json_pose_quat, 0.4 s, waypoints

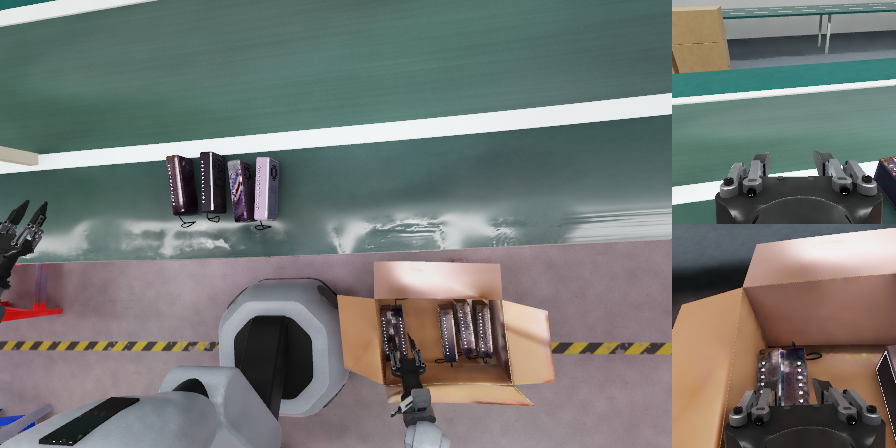R 85 -492 -141, 62 15 -77, 7 -99 -14, 38. L 485 307 244, 88 -12 -47, -13 -99 0, 48. Camera 403 -503 954, 1 17 -99, -4 -98 -17
{"right": {"position": [0.085, -0.492, -0.141], "rotation": [0.076, -0.940, -0.012, -0.333], "gripper": 0.038}, "left": {"position": [0.485, 0.307, 0.244], "rotation": [0.036, 0.855, -0.056, 0.515], "gripper": 0.048}}

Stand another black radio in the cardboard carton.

{"right": {"position": [0.101, -0.480, -0.033], "rotation": [0.062, -0.946, -0.012, -0.318], "gripper": 0.040}, "left": {"rotation": [0.037, 0.854, -0.056, 0.515], "gripper": 0.049}}
